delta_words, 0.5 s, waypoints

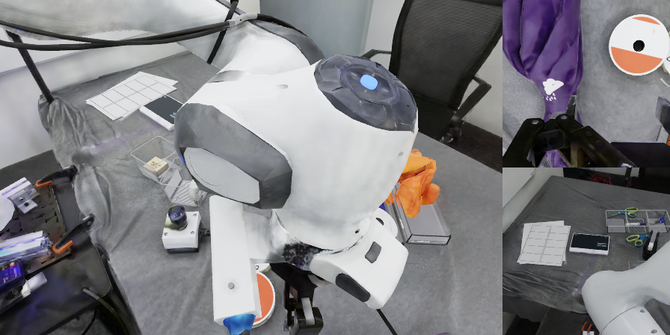R 23 441 208, -13 99 8, -9 -9 99, 79. Camera 611, -4 68 74, 100 6 0

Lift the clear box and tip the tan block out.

R left 107 up 5 away 131 tipaway 5 cw 13 tipleft 19 close 17
